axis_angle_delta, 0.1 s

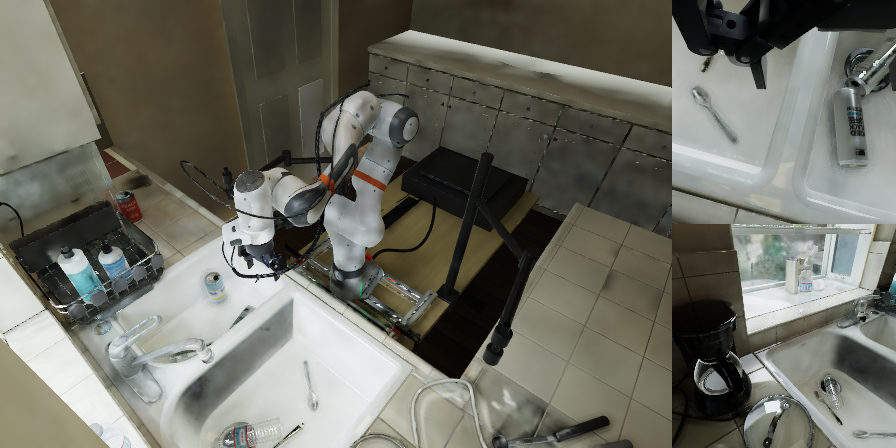R 312 -57 137, -2 -6 -100, 27 -96 5, 88. Camera 741 616 1001, -56 -51 -66, -67 74 0

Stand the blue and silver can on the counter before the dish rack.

position: 0.1 -1.1 -0.8; rotation: -0.09 -0.09 -0.99 3.6
